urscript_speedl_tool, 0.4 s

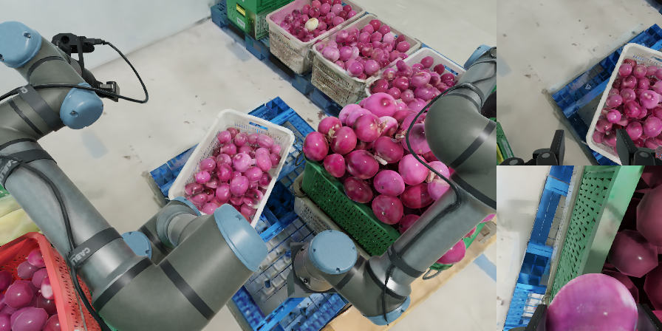R 744 841 628, -34 94 -4, -50 -21 -84, 78. L -395 586 554, 0 89 46, 100 -1 2, 50. Camera 1496, -1 87 50, 100 1 0

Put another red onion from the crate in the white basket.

speedl(in_tool([-0.016, 0.013, -0.055, 0.00, 0.00, 0.00]), a=5) # right
rq_move(146) # right
speedl(in_tool([0.000, 0.000, 0.000, 0.00, 0.00, 0.00]), a=5) # left
rq_move(110) # left
